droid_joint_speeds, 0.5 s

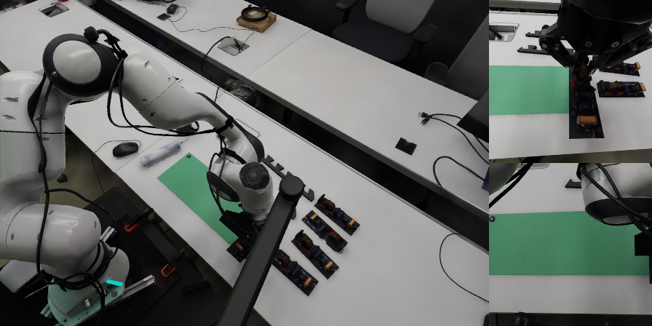R joints 39 50 -59 -134 80 140 -81, 428 -237 110, 7 -3 -100, 1 -100 3, 23. Camera 145 -435 977, 41 39 -82, 69 -73 0

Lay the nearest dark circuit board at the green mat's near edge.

[0.49, -0.13, -0.03, -0.18, 0.05, -0.07, -0.95, 1.00]
